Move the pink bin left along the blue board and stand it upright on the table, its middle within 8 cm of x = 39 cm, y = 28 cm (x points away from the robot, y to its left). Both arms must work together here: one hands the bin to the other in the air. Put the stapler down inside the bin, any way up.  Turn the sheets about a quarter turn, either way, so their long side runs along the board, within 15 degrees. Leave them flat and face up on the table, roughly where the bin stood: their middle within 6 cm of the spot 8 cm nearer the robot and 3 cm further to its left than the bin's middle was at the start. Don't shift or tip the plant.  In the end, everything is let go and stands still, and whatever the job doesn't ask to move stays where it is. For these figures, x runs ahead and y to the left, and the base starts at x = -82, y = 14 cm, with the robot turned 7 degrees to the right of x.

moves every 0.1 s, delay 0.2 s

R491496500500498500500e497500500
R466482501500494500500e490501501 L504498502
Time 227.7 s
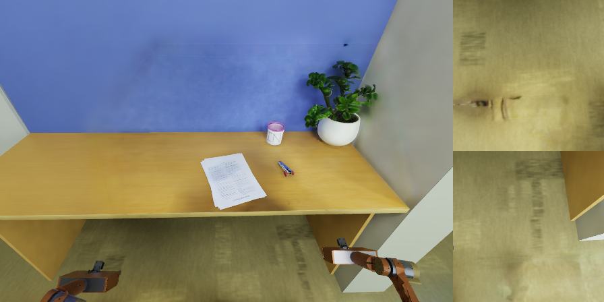C537 R613717363504581559600498496084e611654235 L386725348501581558600500497084e379653221 E500538

R437465499500489499500e480502502 L504498502
R414448495502485499500e470502502 L503499501
R402434488503483499500e464501502
R398423479503483498500e460500504
R403414469505483498500e458498503
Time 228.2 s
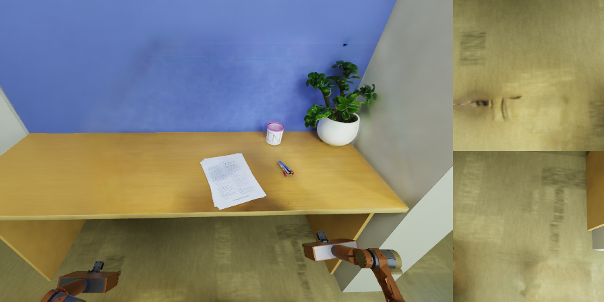C537 R583700361494581559599497514084e601655236 L386725347501581558600501498084e379653221 E500538

R415413462506485499500e460496501
R430418459506488501500e463495501
R448430460505490501500e469495500
R465448467504493501500e477495500
R480468480503496501500e487497499
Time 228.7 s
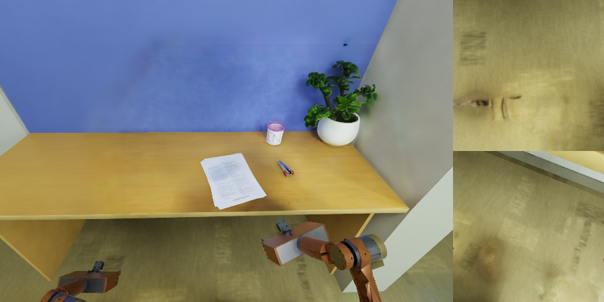C537 R538657344480576562591492540084e581653238 L386725347501581558600501498084e379653221 E500538

R493488492e497499499
R498497498
hold
hold
hold
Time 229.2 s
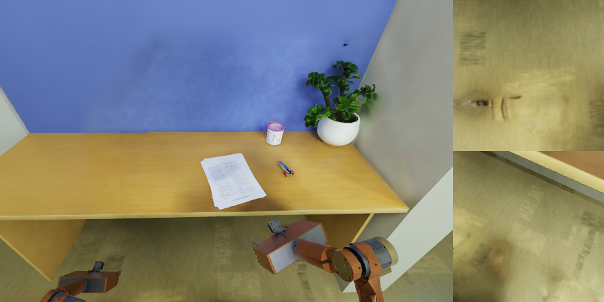C537 R531646337476574563589491544084e575652238 L386725347501581558600501498084e379653222 E500538

L501499501e500500502
L506496505498500497500e500501508
L514492509495500494500e501503517
L522485514494501491500e503504525
L532478517494504488500e503504530
L542470518493507486500e504503536
L549461516492510485500e504502542
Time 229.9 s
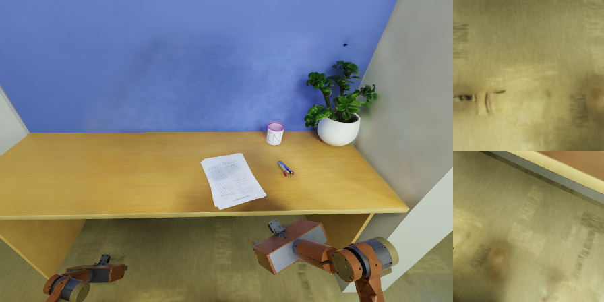C537 R531646337476574563589491544084e575652238 L395721351511585551599489496084e380654230 E500538

L556451514492514484500e505500545
L560442508493518483500e506498547
L561432501495522483500e506495547
L556427493497525484500e506493546
L549425488500527486500e506491544
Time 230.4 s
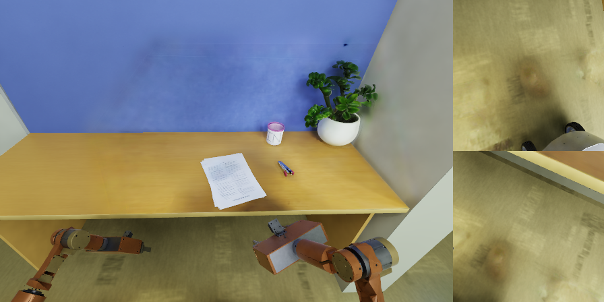C537 R531646337476574563589491544084e575652238 L424696356547583530588459475084e383654252 E500538

L538428482502527488500e506490540
L528434478503526490500e506490536
L519443477504524492500e505490532
L512454480504520494500e504491526
L507468484504515496500e503493519
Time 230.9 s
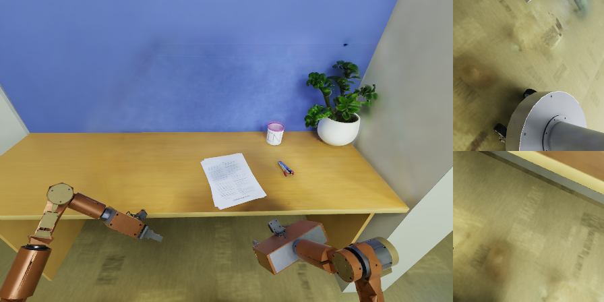C537 R531646337476574563589491544084e575652238 L446658346573569498554442439084e387649273 E500538

L503482491503509498500e502496510
L501493498501503499500e501498505
hold
hold
hold
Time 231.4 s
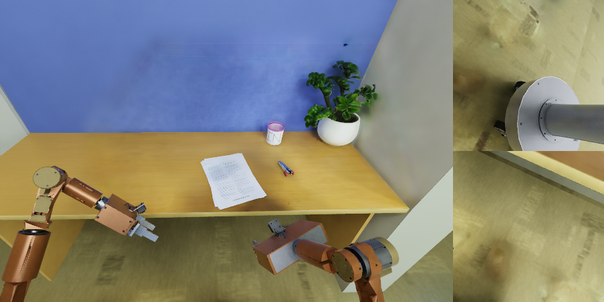C537 R531646337476574563589491544084e575652238 L448646340575565487537443427084e388647281 E500538

hold
B505502500
B509503500
B514505500
B517506500
B518507500
B518507500
B518507500
B518507500
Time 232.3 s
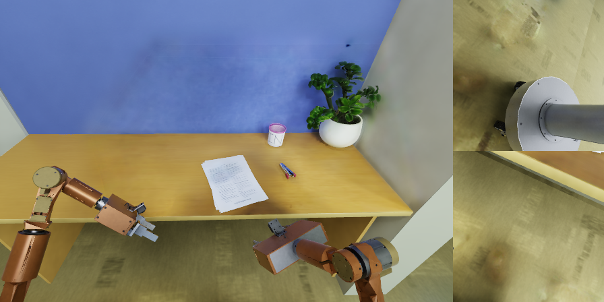C537 R532645338475574563589491546084e578651240 L450645339575565489539443428084e391645279 E500538

B518507500
B518507500
B517507500
B517507500
B517507500
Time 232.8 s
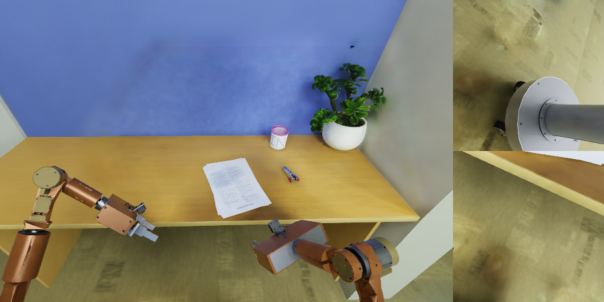C537 R529644337475574562588491546084e576650239 L447644338575565489539443428084e388644277 E500538

B518507500
B518507500
B518507500
B518506500
B518506500
